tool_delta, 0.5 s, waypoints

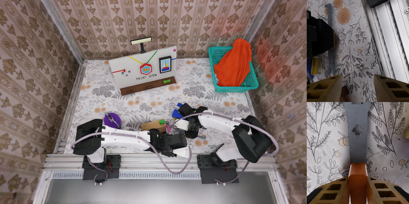R 185 927 319, 0 100 0, 28 0 96, 18. L 94 856 229, 44 87 21, -26 35 -90, 38. Camera 949, -2 87 49, 100 3 0

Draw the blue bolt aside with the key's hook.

R514553447504518521487 L500500500500500500501
